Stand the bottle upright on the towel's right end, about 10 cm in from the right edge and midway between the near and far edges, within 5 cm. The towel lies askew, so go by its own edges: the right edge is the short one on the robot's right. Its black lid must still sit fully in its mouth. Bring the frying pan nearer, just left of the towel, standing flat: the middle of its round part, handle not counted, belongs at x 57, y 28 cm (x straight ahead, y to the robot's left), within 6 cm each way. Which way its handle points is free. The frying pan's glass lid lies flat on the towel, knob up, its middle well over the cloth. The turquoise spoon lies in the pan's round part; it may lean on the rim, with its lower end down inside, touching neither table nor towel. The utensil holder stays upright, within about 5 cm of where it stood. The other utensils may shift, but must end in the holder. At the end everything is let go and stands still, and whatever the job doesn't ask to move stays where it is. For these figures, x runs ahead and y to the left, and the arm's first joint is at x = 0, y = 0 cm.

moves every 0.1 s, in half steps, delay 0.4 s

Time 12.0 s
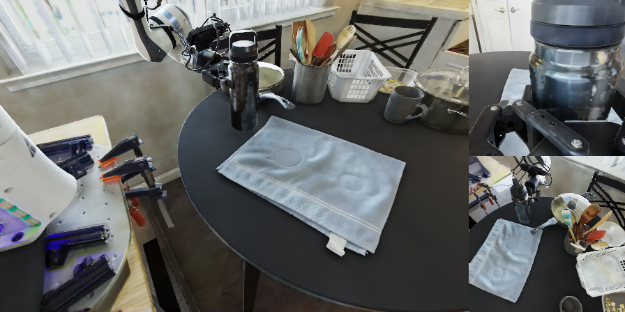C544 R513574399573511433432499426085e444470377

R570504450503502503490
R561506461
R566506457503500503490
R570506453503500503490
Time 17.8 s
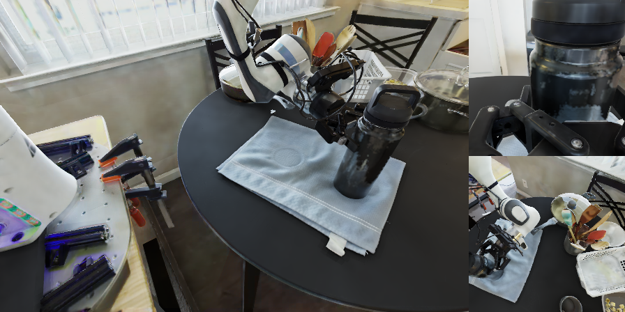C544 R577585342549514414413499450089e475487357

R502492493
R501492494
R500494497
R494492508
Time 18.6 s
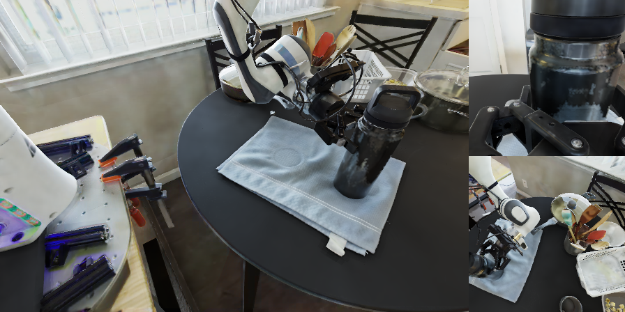C544 R577585341549514414413500451089e475487357

R437476587506508501500
R433474586508510501500
R448478560508510501500
R450478556516514500500
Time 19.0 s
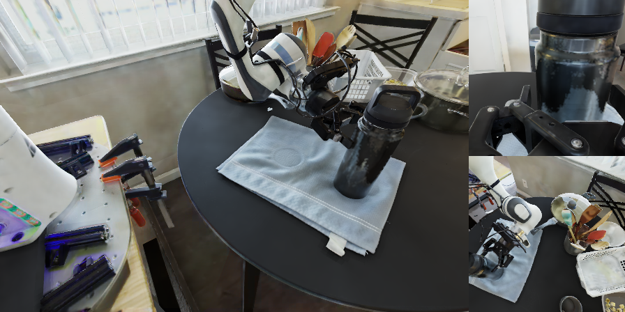C544 R574584348551515415414500448089e473486359

R450478556524518501500
R449476555527520501500
R444472564533520502500
R439470571537522501500
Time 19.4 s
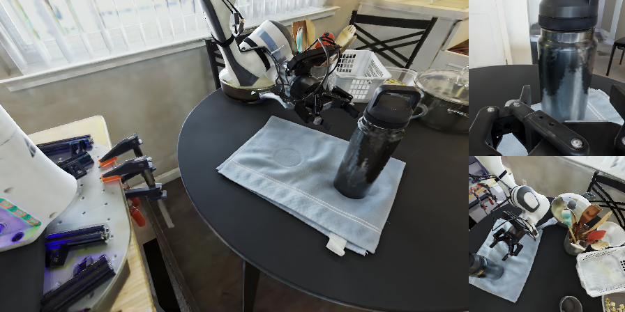C544 R567582360550519415414503450089e469483362

R446476560533520502500
R444476561533520502500
R441480561535520502500
R446484554532518505500
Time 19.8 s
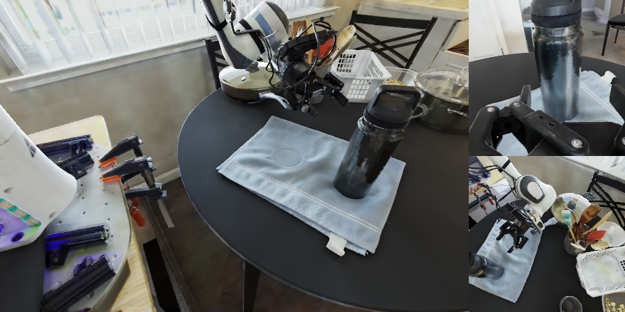C544 R560579370544532416410511457089e467478363

R446484560535518505500
R442484565539518504500
R449488557534516503500
R447486561537516504500
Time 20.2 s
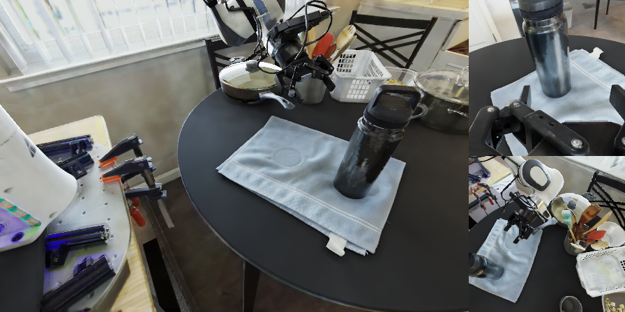C544 R554575379539543418408517465089e465473362

R445488568537518504500
R450492559534516503500
R449490565535516505500
R449492570538516505500
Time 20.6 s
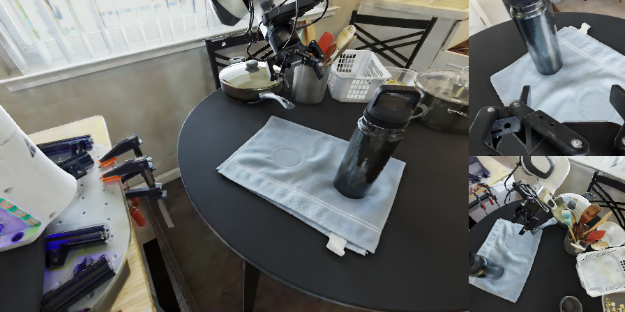C544 R547572390533558425406523477089e464468361

R454494561534516503500
R452494565535516505500
R452494570537516504500
R455496562532514505500
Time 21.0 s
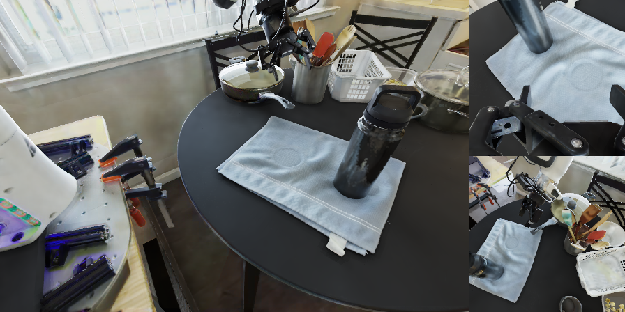C544 R541571401528571435404526488089e463464359

R456494567534516503500
R454496574537516504500
R459496564532514505500
R458496568535516505500
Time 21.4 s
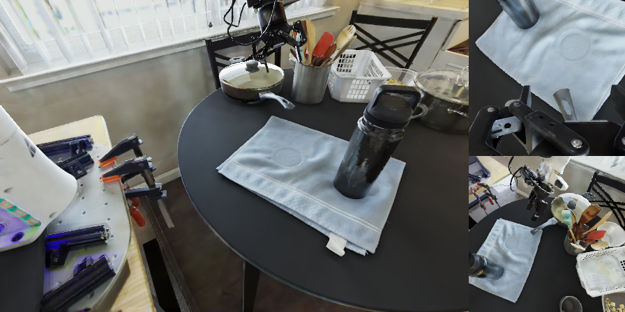C544 R536570411524581446404528499089e462461358

R457496574537516504500
R461496563532514505500
R459496567532514505500
R459498573535516505500
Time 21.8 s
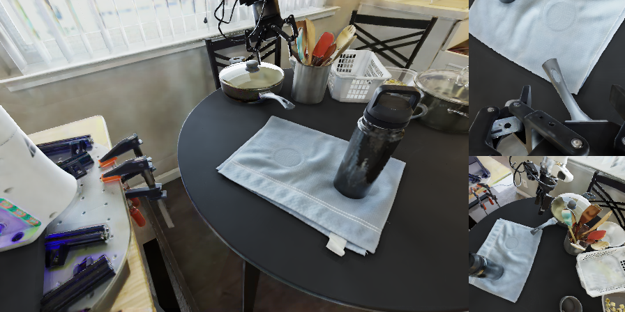C544 R531570422521589459404527511089e461459357

R463498566532514505500
R463498569532516505500
R463498574535516505500
R466498566531514503500
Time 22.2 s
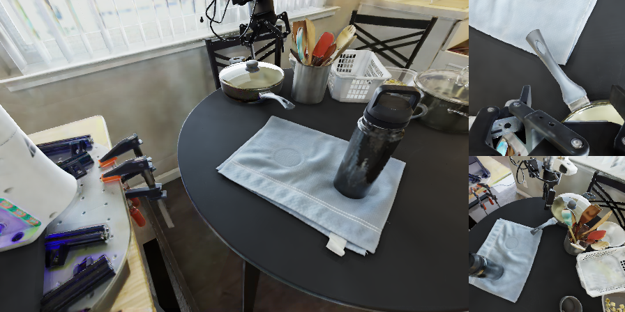C544 R527570434518595474405524522089e461457356

R466498569532514505500
R465500575534516503500
R469500567531514503500
R469502569532514505500
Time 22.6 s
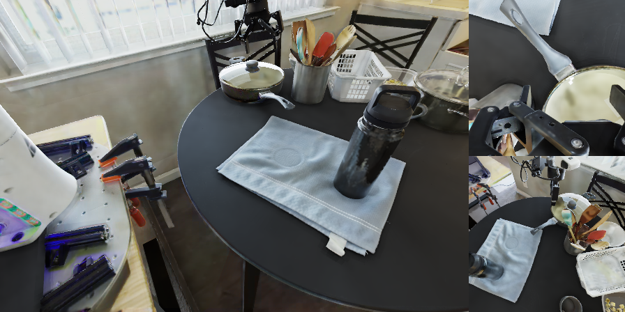C544 R523571446517598490407520532089e461457355

R470504571532514505500
R472506570529514504500
R478508549521510504500
R481510546517508505500
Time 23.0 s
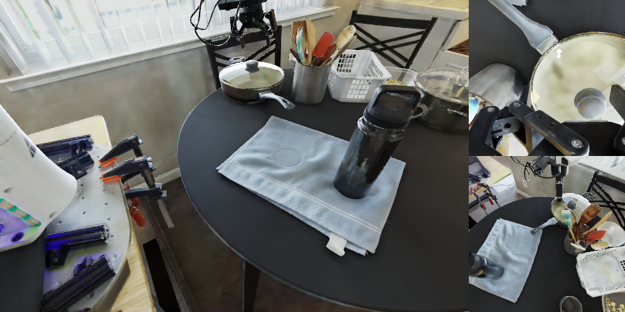C544 R519571457518598505410514541089e461457356

R486510543515506503500
R487508541515506503500
R489510537513506503500
R492510532513506503500
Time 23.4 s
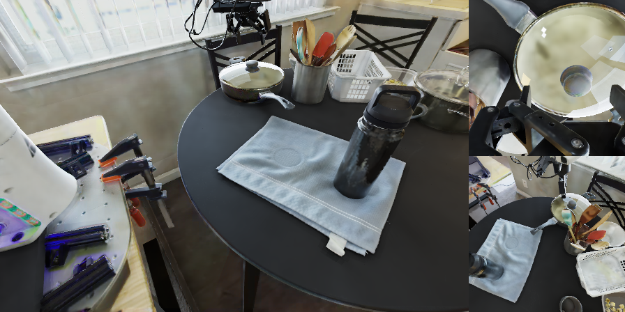C544 R515571465518597517412508548089e460457356

R494510528510504502500
R496510527508504501500
R497510525508504501500
R497510525508504501500
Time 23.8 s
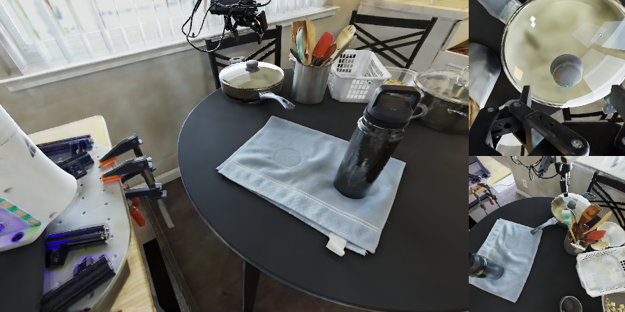C544 R514571469518596523414504550089e461458357

R500510518
R502510512
R504508507
R504508507
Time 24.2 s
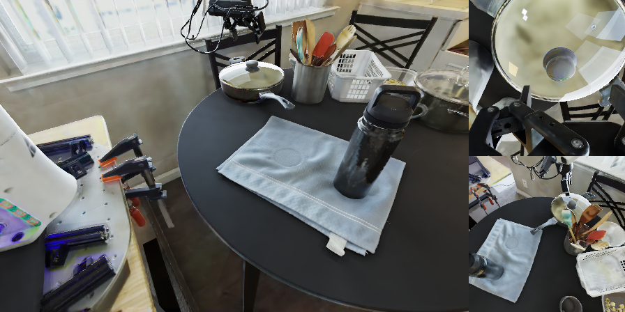C544 R512571473518594528415500552089e461459357

R504506507
R501504507
R504502507
R505500506
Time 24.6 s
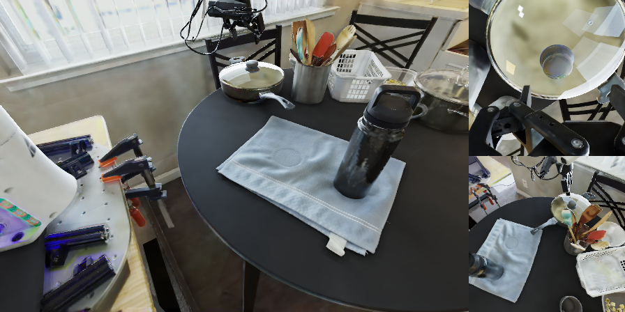C544 R512572474518594529415500553089e461460358

R504500505
hold
hold
hold
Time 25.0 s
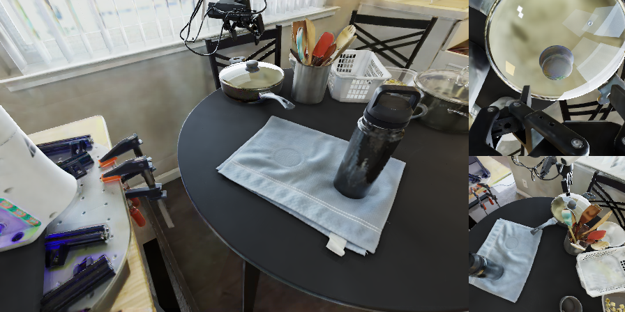C544 R512572474518594529415500553089e460460359

hold
hold
R504514502497498500485
R508530506497498500485
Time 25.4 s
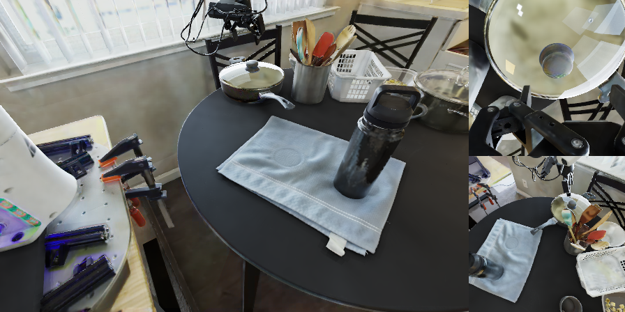C544 R513572475518594529415499553089e461461359

R516558513497498500488
R520576518
R520568518
R519564520
R521554522
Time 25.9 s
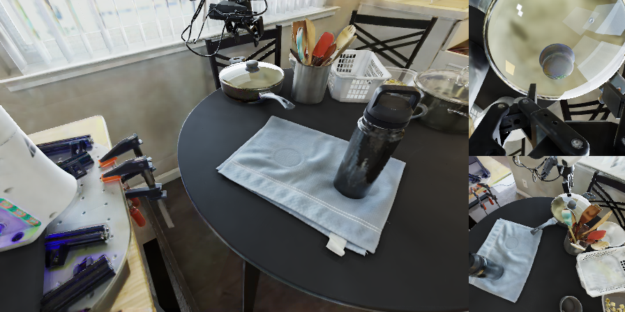C544 R513575475518594529416500554074e461463360

R519546523
R516532520
R515528519
R514522517
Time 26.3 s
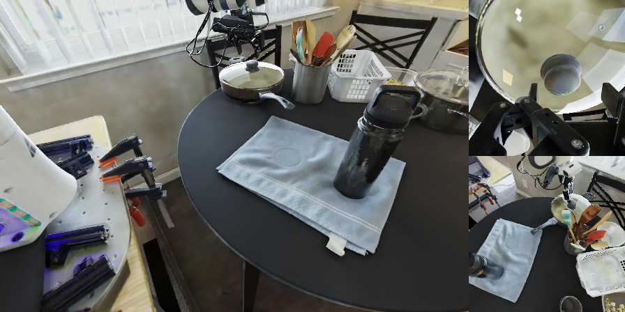C544 R515586477517595527416500554074e463471364

R514520514
R513520513
R512520511
R510520510
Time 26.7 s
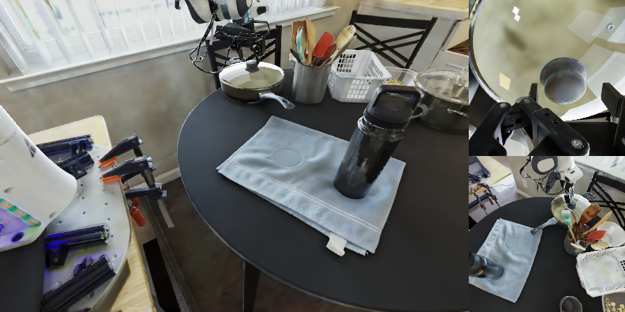C544 R516591479517595528416499554074e463476366

R510520510
R509514508
R509508505
R508502504
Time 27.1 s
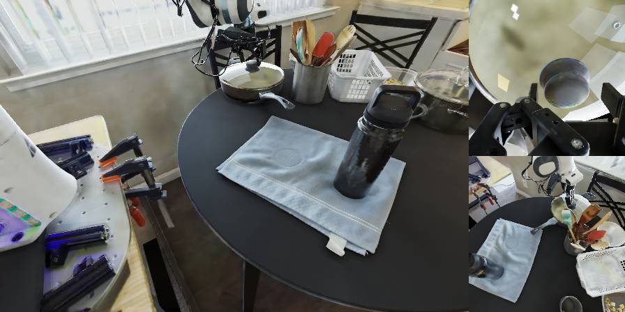C544 R517594480517595528416499554074e463479367

R508500504
R507500502
R507500502
R506500501
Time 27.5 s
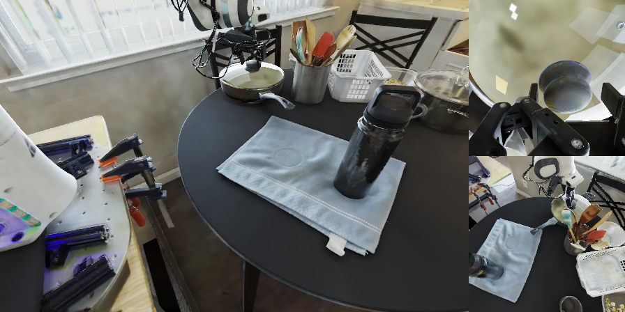C544 R517596481517595528416499554074e463481368

R503500500
hold
hold
hold
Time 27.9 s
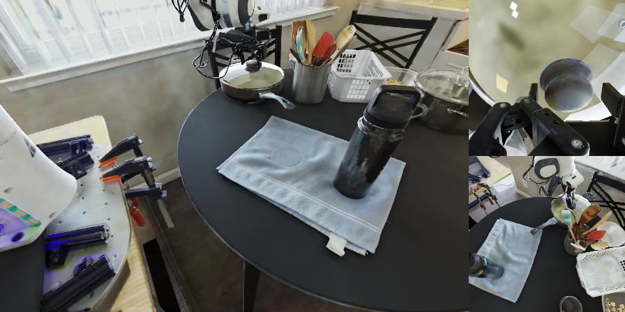C544 R518596481517594528415500553074e463482368

R502500499502500499460
R502500499502500499460
R500500497500502500460
R499500498500502500460
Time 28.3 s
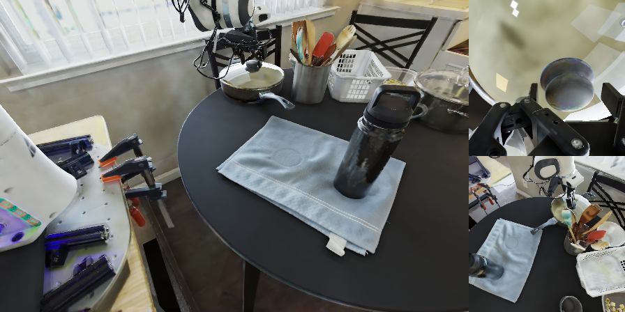C544 R518596481518594528415500553074e464482368

R497500497498502501460
R497500497498502501460
R497500497498502501460
hold
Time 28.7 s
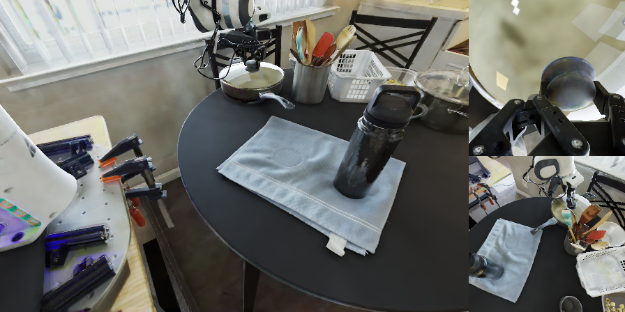C544 R518596481518594529415500552054e464482368

hold
hold
hold
hold
hold
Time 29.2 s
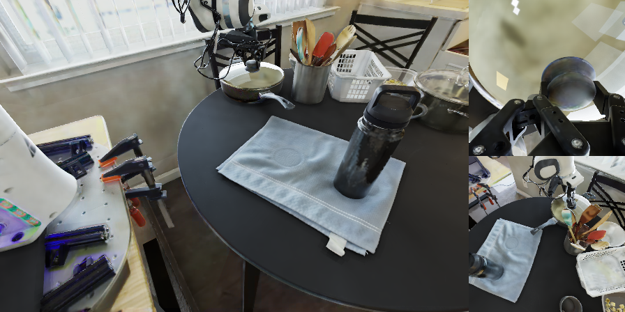C544 R518596481518594529415500553054e464482368

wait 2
R497496497
R497492497
R497476497
R497460497
R499420498
R500380497
R502388499
R502406499
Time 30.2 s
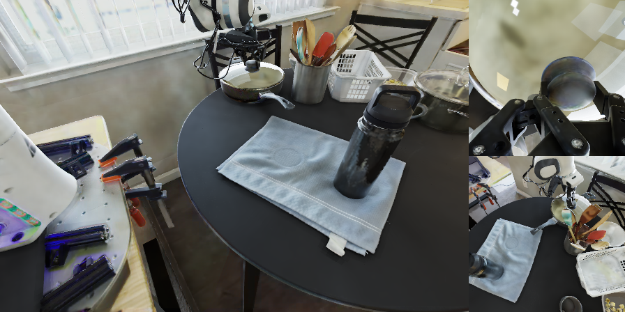C544 R518595481518594528416500554053e463481368

R497438497
R495462497
R493470498505498503490
R496470501507498502490
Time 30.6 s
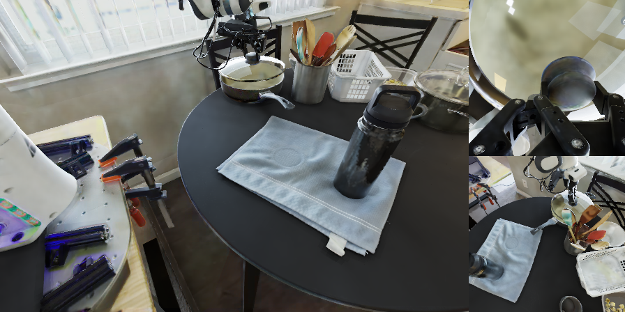C544 R519585481519595527416502554053e463477367

R500466503507498502490
R501470504506498501490
R501482504
R498494504
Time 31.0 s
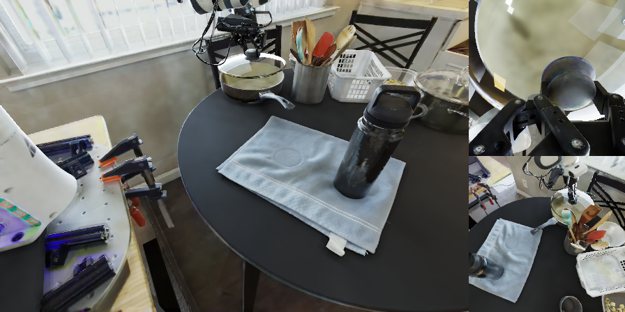C544 R518584480518595526416502554053e462474366

R498504504
R500508503
R503506503
R505504503
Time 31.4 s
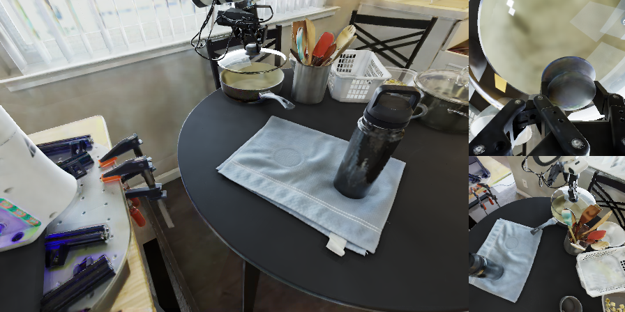C544 R518579481518594528416500554053e462471364

R505502503
R504502505
R504502505
R504502505
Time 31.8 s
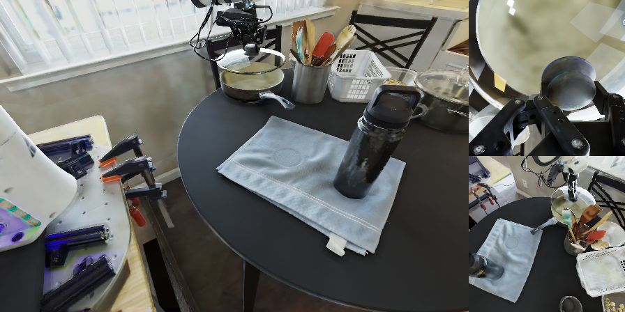C544 R518580480518594528415500553053e463471364

R504502505
R498502478
R491502451
R484504423
R477498395
R472490381
R475484399
R469480396495500497490
R467480396496500495490
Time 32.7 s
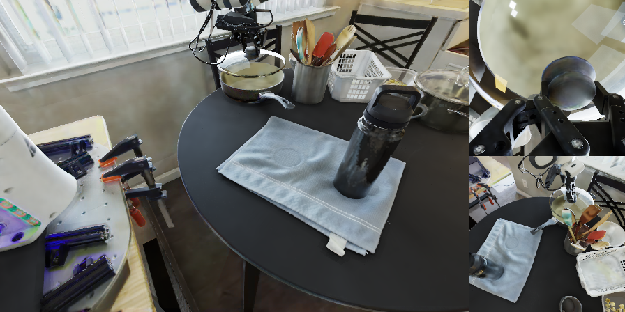C544 R517582477517594531415498553053e463469362

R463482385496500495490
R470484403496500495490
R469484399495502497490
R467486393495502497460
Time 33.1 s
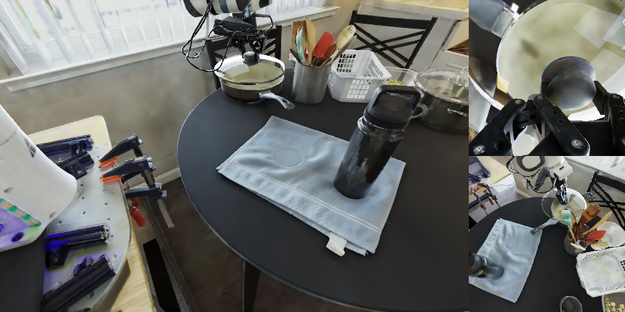C544 R515582464516594531415497553053e463460355

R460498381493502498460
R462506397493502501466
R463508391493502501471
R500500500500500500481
